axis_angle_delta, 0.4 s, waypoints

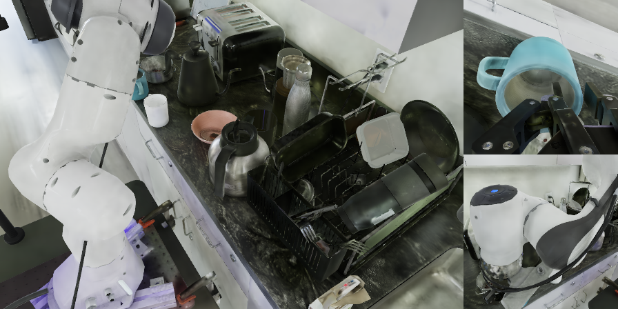R 293 617 74, 19 4 -98, -35 94 -2, 31. Camera 21 -498 775, 38 59 -71, 85 -53 0

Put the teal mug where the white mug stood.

position: 0.0 0.4 0.4; rotation: 0.70 -0.23 -0.68 2.2; gripper: 1.2
